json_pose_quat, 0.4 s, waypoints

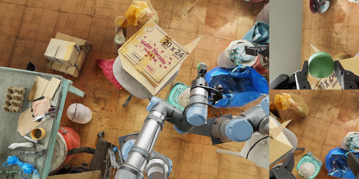R 371 -346 1246, 49 0 -87, -1 -100 0, 87. L 340 -128 1138, 72 -43 -54, -54 14 -83, 46. Camera 148 244 2105, 16 -3 -99, -20 -98 0
{"right": {"position": [0.371, -0.346, 1.246], "rotation": [0.000, 0.967, -0.005, 0.254], "gripper": 0.087}, "left": {"position": [0.340, -0.128, 1.138], "rotation": [0.202, -0.494, 0.727, -0.433], "gripper": 0.046}}

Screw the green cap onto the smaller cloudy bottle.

{"left": {"position": [0.305, -0.143, 1.144], "rotation": [0.205, -0.443, 0.757, -0.434], "gripper": 0.007}}
